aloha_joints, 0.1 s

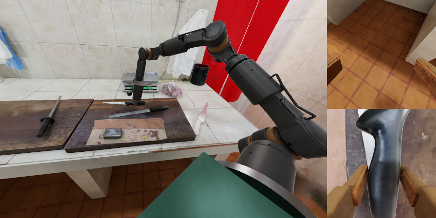R joints 30 75 119 52 -26 62 -50, 608 -287 108, 11 17 -98, 86 -51 1, 31. L joints -83 -89 106 -103 19 46 -21, 537 425 -298, 73 1 -68, -1 -100 -3, 72. Base. Head -40 37. Camera 87 -36 477, 59 -55 -59, -64 -76 7
[-1.455, -1.545, 1.842, -1.796, 0.325, 0.806, -0.364, 1.00, 0.525, 1.305, 2.084, 0.904, -0.453, 1.088, -0.881, 0.43, 0.000, 0.000, 0.000, -0.704, 0.648]

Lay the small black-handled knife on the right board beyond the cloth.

[-1.455, -1.545, 1.842, -1.796, 0.325, 0.806, -0.364, 1.00, 0.412, 1.328, 2.107, 0.679, -0.438, 1.182, -0.976, 0.00, 0.000, 0.000, 0.000, -0.702, 0.649]
